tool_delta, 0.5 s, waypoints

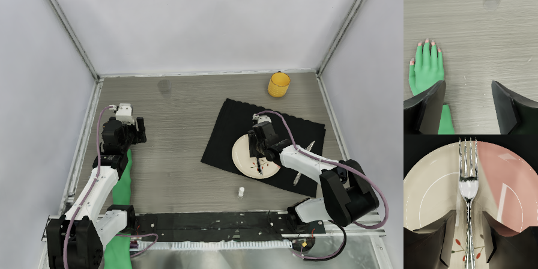R 203 911 452, -8 79 61, 99 1 11, 31. L -280 788 493, 4 39 92, 100 0 -4, 60. Camera 945, -2 86 50, 100 3 0

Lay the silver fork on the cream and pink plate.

R536499452500500500501 L500500500500500500501
